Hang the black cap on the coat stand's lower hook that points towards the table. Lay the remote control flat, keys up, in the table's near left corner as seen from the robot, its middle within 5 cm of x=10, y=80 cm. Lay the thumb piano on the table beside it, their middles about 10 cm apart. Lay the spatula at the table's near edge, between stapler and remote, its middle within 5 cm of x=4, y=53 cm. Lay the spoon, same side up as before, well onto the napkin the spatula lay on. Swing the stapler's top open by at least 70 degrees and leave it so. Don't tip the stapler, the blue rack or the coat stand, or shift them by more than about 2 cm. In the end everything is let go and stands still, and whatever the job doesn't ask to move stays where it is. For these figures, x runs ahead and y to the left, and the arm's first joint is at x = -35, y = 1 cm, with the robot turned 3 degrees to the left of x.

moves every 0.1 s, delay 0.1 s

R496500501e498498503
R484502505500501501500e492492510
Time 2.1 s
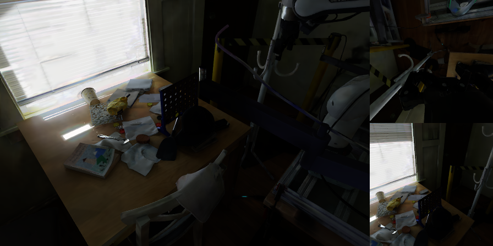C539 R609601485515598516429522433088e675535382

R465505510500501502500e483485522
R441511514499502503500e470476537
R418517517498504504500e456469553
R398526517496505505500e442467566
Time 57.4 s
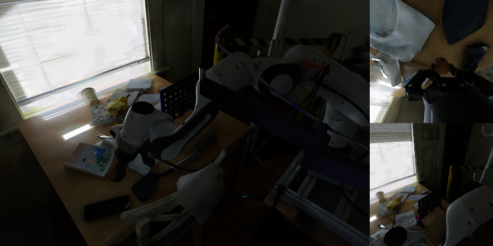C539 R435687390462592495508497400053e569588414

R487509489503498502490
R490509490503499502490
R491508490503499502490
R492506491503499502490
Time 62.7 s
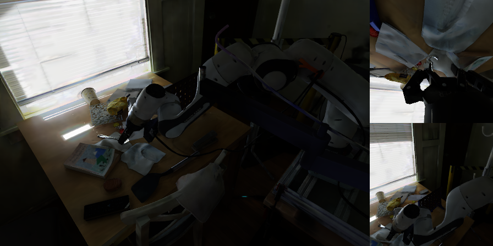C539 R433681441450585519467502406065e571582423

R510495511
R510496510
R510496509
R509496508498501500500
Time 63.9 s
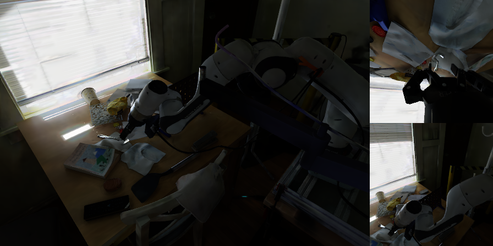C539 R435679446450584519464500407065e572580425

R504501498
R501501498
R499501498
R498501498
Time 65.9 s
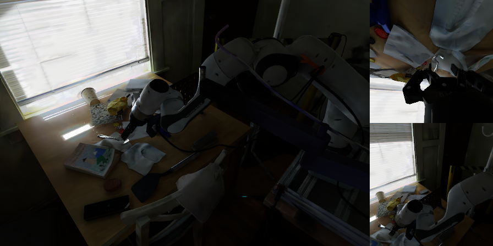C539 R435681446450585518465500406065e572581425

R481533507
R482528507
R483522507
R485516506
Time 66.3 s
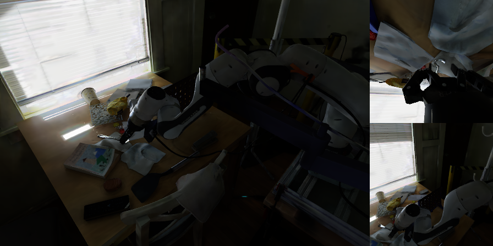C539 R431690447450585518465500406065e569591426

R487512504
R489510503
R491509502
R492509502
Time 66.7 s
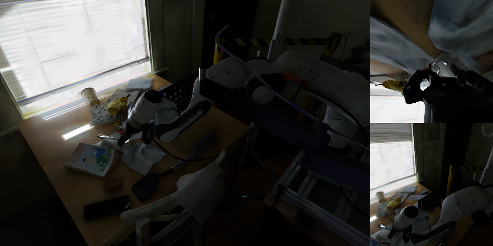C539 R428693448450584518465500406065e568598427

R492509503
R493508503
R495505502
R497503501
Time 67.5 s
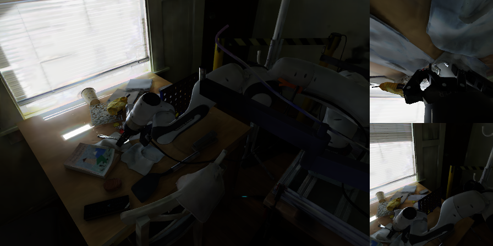C539 R426696449450585518465500406062e568604427

R500500500500500499460
R500501500500500500460
R500502500500500500460
R500502500500500500460
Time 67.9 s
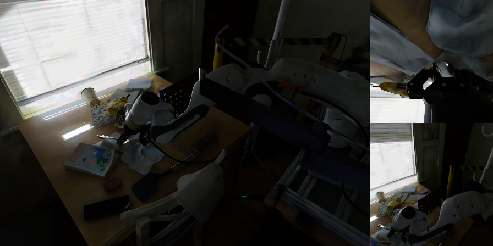C539 R426695449451585518465500406042e568605427

R501501500500500500460
R501501500
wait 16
R509484495
R517466491500498500490
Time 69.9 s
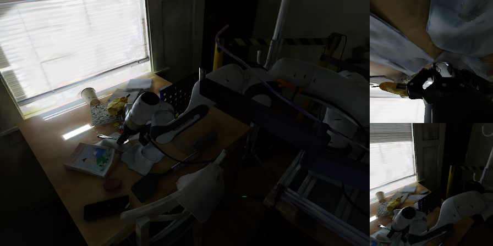C539 R426695449450585518465500406042e568602427

R530464485500494499490
R540464481501491499490
R546469479501489498490
R552476477501487498490
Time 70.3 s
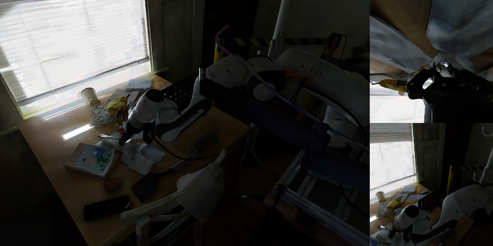C539 R432690445448584515471499404042e570591427

R556481476500486498490
R557482476501485499490
R557483476501484499490
R557482476501484499490
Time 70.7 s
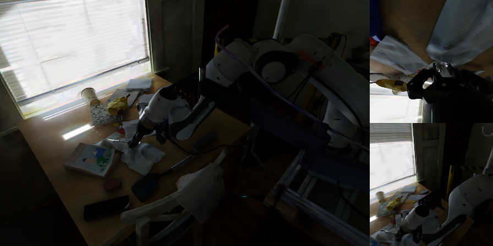C539 R445689438448585507485499401042e574577429

R555482476501485500490
R552485477501486500490
R548488479501488500490
R542491482501490500490
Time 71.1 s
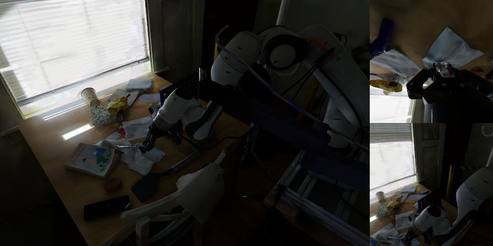C539 R459689430448585500498499400042e578568431

R529489489501493501490
R520493493501495501490
R513496497501497501490
R509499499
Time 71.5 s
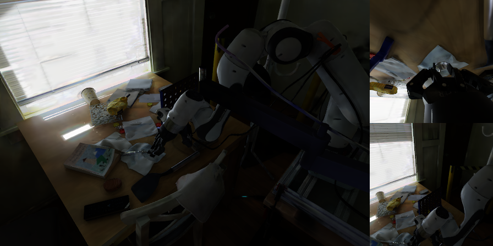C539 R467691426449586496504498400042e580564431

R506499501
R503498502502499502490
R500498502503499502490
R497499502502499502490
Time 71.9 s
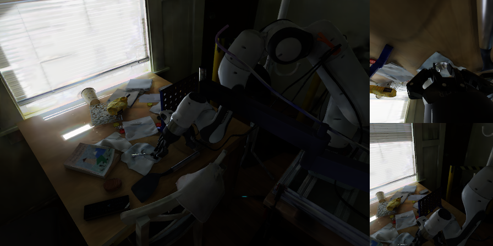C539 R470693426449586496504498400042e580564431

R495501501502499502490
R494502502
R493501503
R493500503
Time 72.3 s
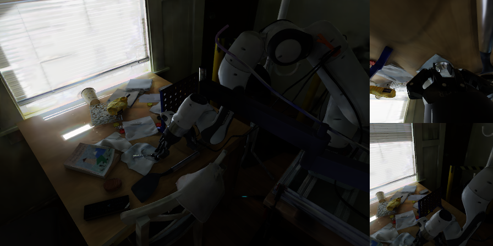C539 R471694426449586496505498400042e580564430

R493499502
R493499502
R493498502
R493498502
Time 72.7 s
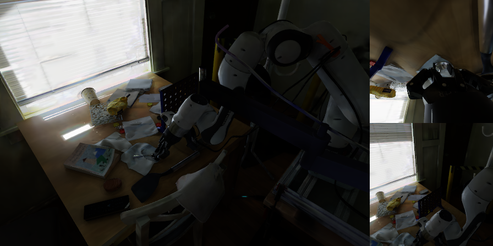C539 R471694426448586496505499400042e580565430

R494498502
R495498501
R496499501
R497498500
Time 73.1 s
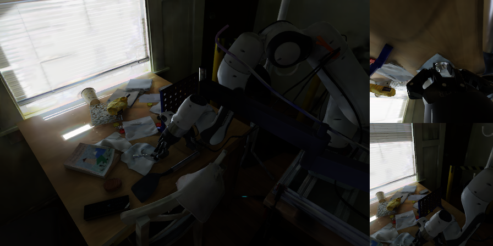C539 R470694426448585497506500400042e579565429

R499498500
hold
hold
hold
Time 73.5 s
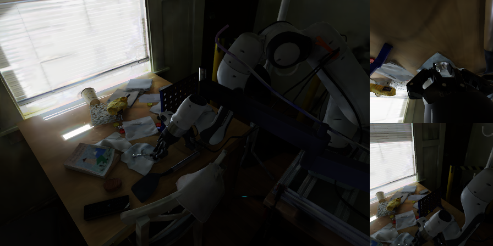C539 R469694426447585497505500400042e579565429

hold
R501499500500500500522
R501499500500500500522
R501499500500500500522
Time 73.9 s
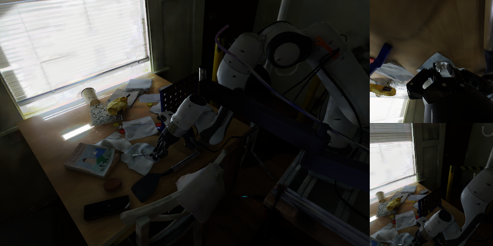C539 R469694426447585497505500400050e579565429

R502500500500500500514
R511488501500500492500
R520475501501500485500
R532467506501500478500
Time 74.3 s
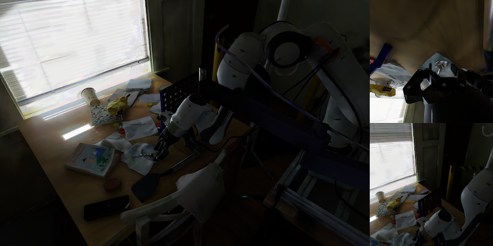C539 R470694426451587497505499400064e581563431

R541458512502499475500
R550464516503496476494
R557473516502494478494
R555484511501494481500
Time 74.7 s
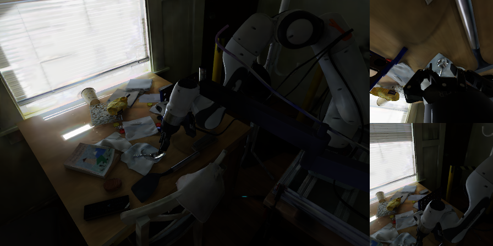C539 R479684431471596500503501400058e589555437

R555489510500492485500
R555489510499490487500
R554488509499489489500
R555486511499487491500
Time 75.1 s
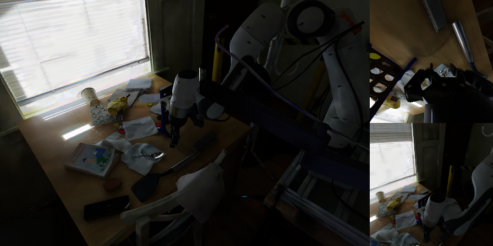C539 R491682436483599500509501400058e596549440

R556484512499485493500
R556484511499485494500
R557483512499484496500
R558483512500483497500
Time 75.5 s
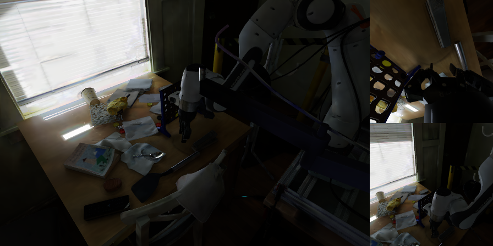C539 R504680442488599498521501402058e604544442

R557483511500482498500
R557483511500482499500
R555483511499482500500
R552484511499483500500
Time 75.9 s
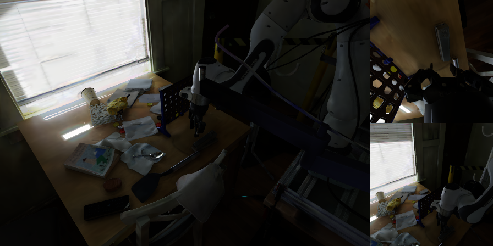C539 R517676447490599496535500406058e613538442

R541487507500486500500
R535489505501488500500
R530490502500489501500
R528491501500489501500
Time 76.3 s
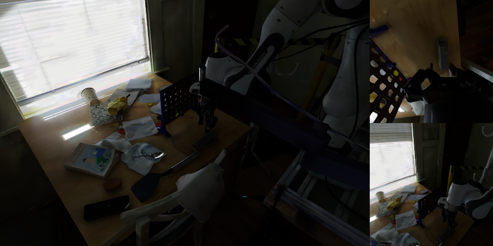C539 R527674451490599494545499411058e620534440

R525492503500490501500
R523493503501491500500
R519493501501493500500
R517494500500493500500
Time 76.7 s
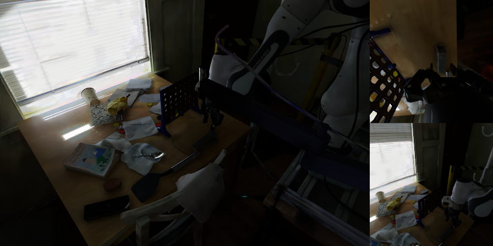C539 R532673453490599494550499414058e623532437

R516494499500494500500
R516494500500494500500
R515495500500494500500
R513495499500495500500
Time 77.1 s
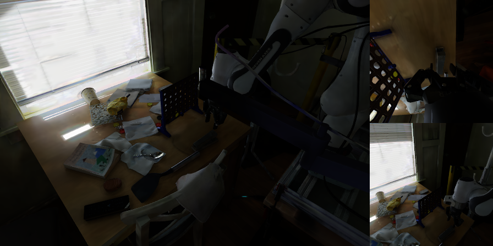C539 R534672454490599493553499415058e625530435

R510496498500496500500
R508496497500496500500
R507497496500496500500
R506497496500497500500
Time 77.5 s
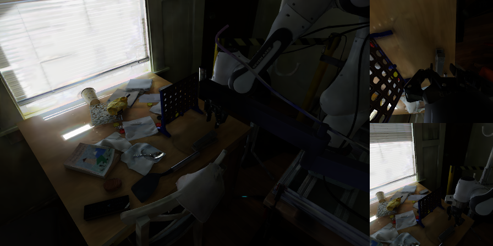C539 R535672454490599493554500416058e626530434

R506497496
R506497497
R505498498
R503499499
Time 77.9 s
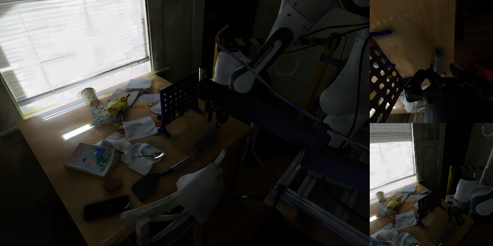C539 R537671453490599493556500417058e626529433

hold
hold
hold
hold
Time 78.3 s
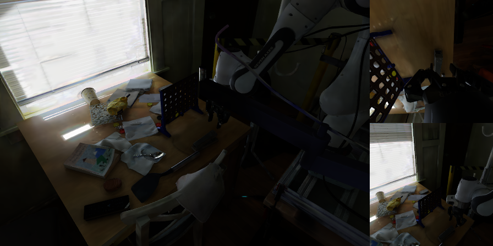C539 R537671453490599493556500417058e627529432

R497513500496500504500
R496523499494500508500
R495529499493500510500
R494532497491501511500
R492530495491501510500
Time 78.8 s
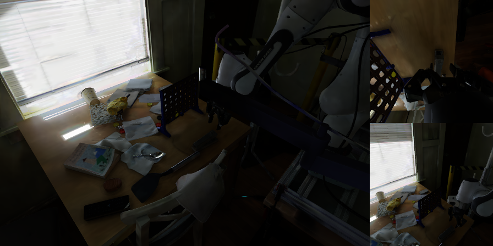C539 R538676454484598490556501417058e626531437

R490526494492500509500
R489522494493500508500
R490515494495500506500
R491513494495500506500
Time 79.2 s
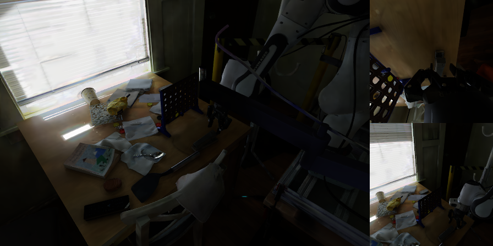C539 R537682454477596485556500417058e625534446

R491512494496500505500
R491512494496500506500
R491513494496500506500
R493512494496500505500
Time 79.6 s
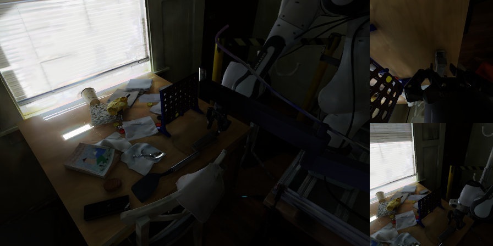C539 R536684453474595483556500417058e625537451

R494510494496500504500
R494507495497500503500
R494505496498500502500
R494504496
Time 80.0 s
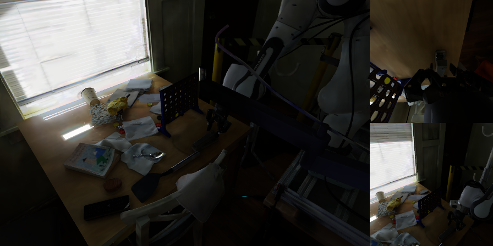C539 R536685453472594481556500417058e625539454

R493503496499500502460
R494503496499500502460
R495503497499500501460
R497503498499500501460
